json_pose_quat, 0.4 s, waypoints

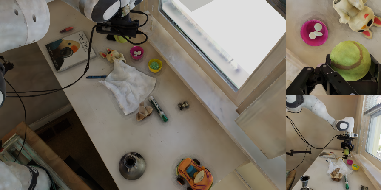R 652 85 103, 10 12 -99, -54 84 4, 62. Camera 234 -392 812, 33 30 -90, 65 -76 -1
{"arm": {"position": [0.652, 0.085, 0.103], "rotation": [0.065, -0.278, 0.957, 0.042], "gripper": 0.062}}

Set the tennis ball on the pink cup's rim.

{"arm": {"position": [0.666, 0.018, 0.090], "rotation": [0.000, -0.116, 0.993, -0.001], "gripper": 0.047}}
